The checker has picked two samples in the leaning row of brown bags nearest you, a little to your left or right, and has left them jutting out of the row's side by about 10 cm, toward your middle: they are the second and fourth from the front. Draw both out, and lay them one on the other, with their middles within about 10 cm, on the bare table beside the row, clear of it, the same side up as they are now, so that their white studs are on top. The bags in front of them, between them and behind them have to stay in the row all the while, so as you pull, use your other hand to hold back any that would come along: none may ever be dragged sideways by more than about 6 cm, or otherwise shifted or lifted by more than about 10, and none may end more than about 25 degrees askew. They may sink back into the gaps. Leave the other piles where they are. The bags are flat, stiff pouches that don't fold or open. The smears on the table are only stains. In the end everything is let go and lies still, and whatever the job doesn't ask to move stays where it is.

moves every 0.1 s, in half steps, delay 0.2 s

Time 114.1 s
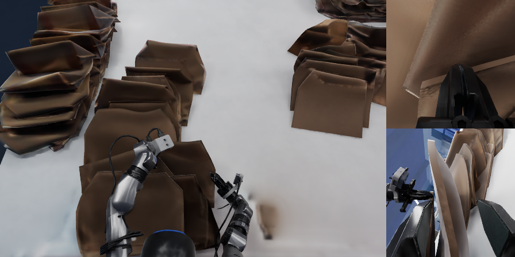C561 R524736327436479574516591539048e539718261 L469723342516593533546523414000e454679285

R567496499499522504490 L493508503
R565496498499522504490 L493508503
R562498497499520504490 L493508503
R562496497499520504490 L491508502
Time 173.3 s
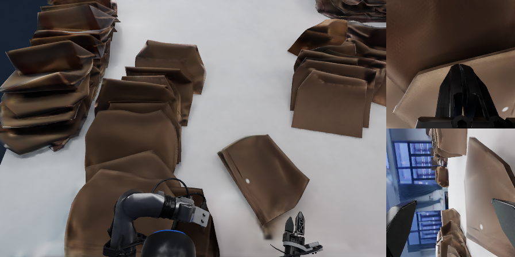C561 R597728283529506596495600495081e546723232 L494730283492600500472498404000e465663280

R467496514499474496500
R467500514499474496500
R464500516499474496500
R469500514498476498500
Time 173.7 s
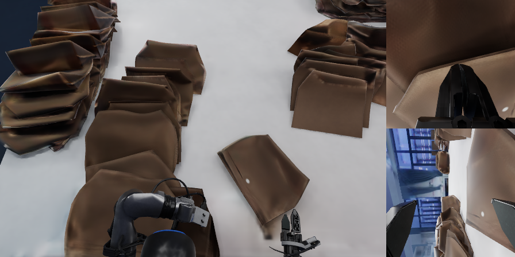C561 R592726285515504599499600496081e549722231 L494730283492600500472498404000e465663280

R469500512499476496500e516488479
R467500512497476495500e519484475
R464500516499474496500
R468492516503476496500
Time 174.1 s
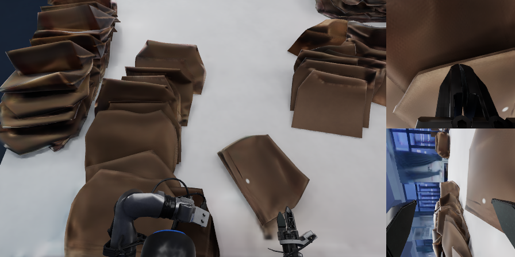C561 R586726287500505600502600495081e552720229 L494730283492600500472498404000e465663280

R471496513501478496500
R470502510498478498500
R468502510497476495500e522480490
R470502509497476495500e523478488
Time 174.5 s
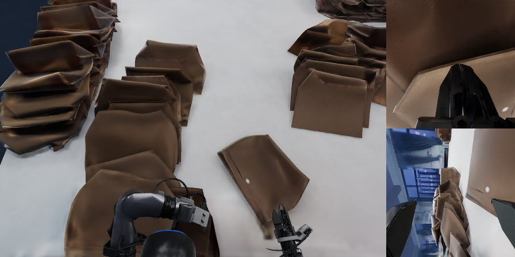C561 R581725290486503599505600497081e554718227 L494730283492600500472498404000e465663280

R470500509501478496500
R470498510503478496500
R472504509499478496500
R474504509497478495500
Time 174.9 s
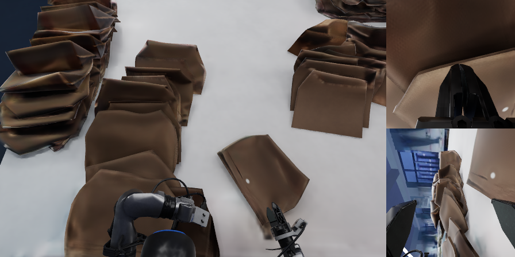C561 R574725291471504596507600498081e558715226 L494730283492600500472498404000e465663280

R472504509499478496500e520480502
R470504509499478494500e520478502
R470504509501480494500
R470502509501480496500
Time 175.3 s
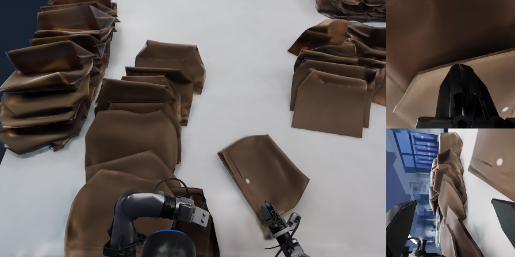C561 R569726293458506591510599499081e560713227 L494730283492600500472498404000e465663280

R472504507501480494500
R472504507501478494500
R472506507499480494500
R474508507499480494500
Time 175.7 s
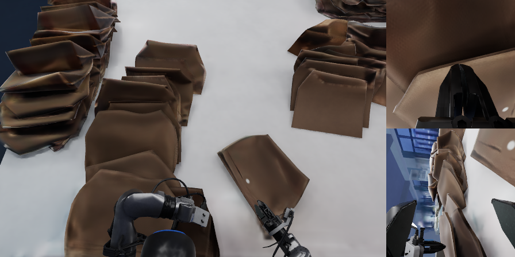C561 R563726294446505584512599501081e562711229 L494730283492600500472498404000e465663280

R485504505499486494500
R485506505499486494500
R480506506501486494500
R476508508501482492500
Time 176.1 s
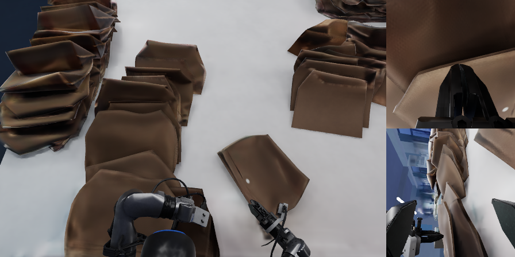C561 R557727295436507577513599502081e564709231 L494730283492600500472498404000e465663280

R474508507501482492500e509486518
R483506505501486492500
R482504507501486496500
R478504508503486496500
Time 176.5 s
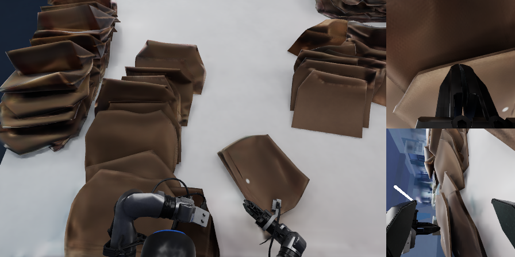C561 R552729295428509569516599504081e564709234 L494730283492600500472498404000e465663280

R476508508501482494500
R477510506501482492500
R481510504500484492500
R483510505500486492500
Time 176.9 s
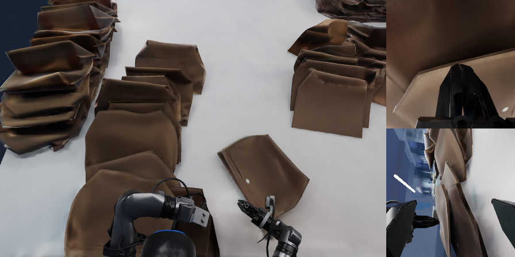C561 R547730296421508561516599507081e565708237 L494730283492600500472498404000e465663280

R480510506501486492500
R478510508501484492500
R477512506501484494500
R478512506501484494500
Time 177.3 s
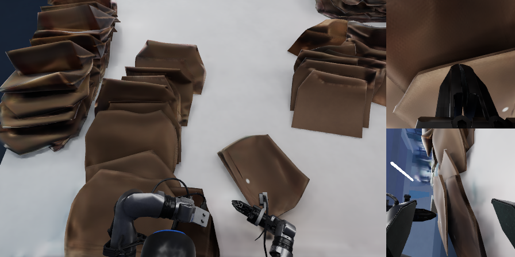C561 R542732296415511552517598508081e564708240 L494730283492600500472498404000e465663280

R478512506501484494500
R478512506501486494500
R478512506501486494500
R480510506501488494500
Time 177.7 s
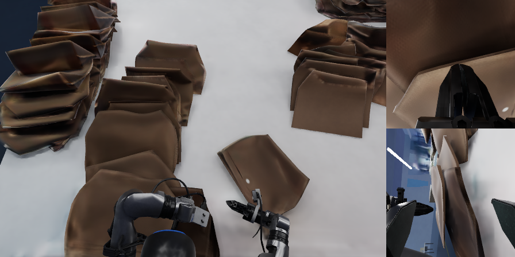C561 R537734296410512542518598511081e563708244 L494730283492600500472498404000e465663280

R484508507503488494500
R486508508503490496500
R490506508503492496500
R491506506501494496500
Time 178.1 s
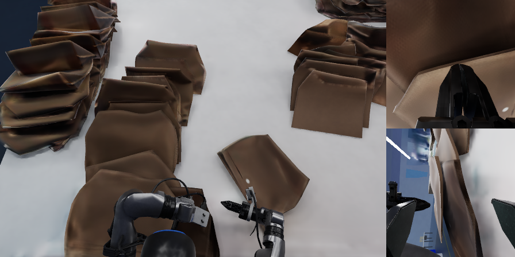C561 R532736296407514534519597512081e562708247 L494730283492600500472498404000e465663280

R491504506501494494500
R490502508503494496500
R492502511503494496500
R492502511503494496500
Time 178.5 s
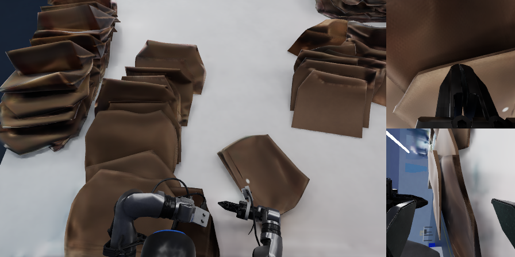C561 R530737296405515529519597513081e561708249 L494730283492600500472498404000e465663280

R494502509503496494500
R494502509503496496500
R494500509503496496500e501488515
R492502509503494496500e501488516
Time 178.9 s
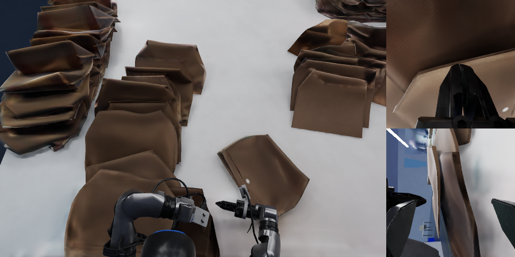C561 R528738296404515525519597514081e560708251 L494730283492600500472498404000e465663280

R494500509503496496500
R494502511503496496500
R496500511
R494500511505496497500
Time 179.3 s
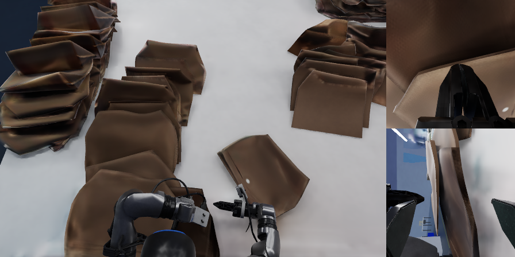C561 R526739296404516521520597515081e560707253 L494730283492600500472498404000e465663280

R494500511505496497500
R498498512
R502498511
R504496511
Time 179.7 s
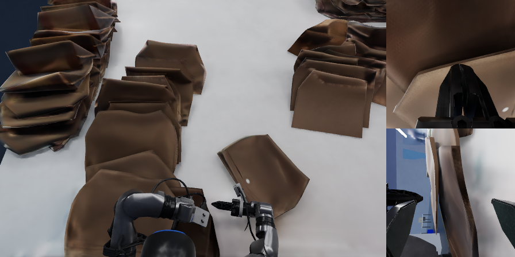C561 R524740296403516518519597516081e559708254 L494730283492600500472498404000e465663280

R504494511
R504494511
R502496509
R503498507
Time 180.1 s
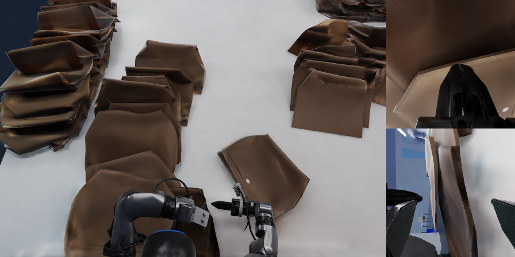C561 R524740296403517518520597516081e559707255 L494730283492600500472498404000e465663280

hold
hold
hold
hold
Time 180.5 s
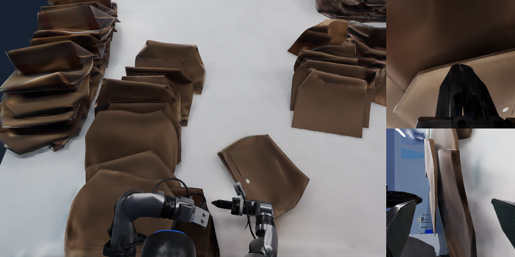C561 R525739297403517518521596517081e559707255 L494730283492600500472498404000e465663280

R490506500 L500504502
R480512498502498502500 L498506502
R472518499501498504500 L497510504
R472520497 L497512506
R476524496500500502500 L497512506
